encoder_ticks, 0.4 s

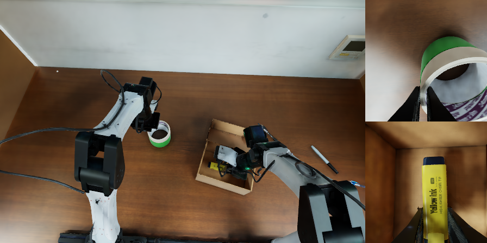R joints 10 100 52 -37 -27 -64, 280 -120 41, 1 47 -88, 97 -22 -11, 25. L joints -9 126 102 -68 0 -4, 415 184 71, -2 0 -100, -7 -100 0, 8. Camera 69 33 848, 45 2 -89, 5 -100 0
2160,3186,2644,1628,1737,1318,25,1945,3477,3212,1272,2044,2000,8

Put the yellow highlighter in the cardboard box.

2161,3203,2620,1634,1742,1319,21,1945,3477,3212,1273,2044,2000,4
